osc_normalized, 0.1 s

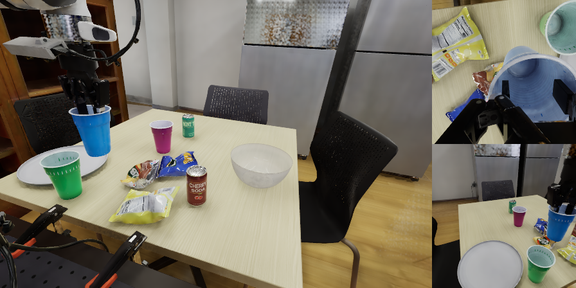R 387 124 238, 2 -1 -100, 11 99 -1, 53. Camera -8 -325 420, 86 26 -43, 31 -95 4

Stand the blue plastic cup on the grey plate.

[0.008, 0.070, 0.013, 0.000, 0.000, 0.000, -0.23]
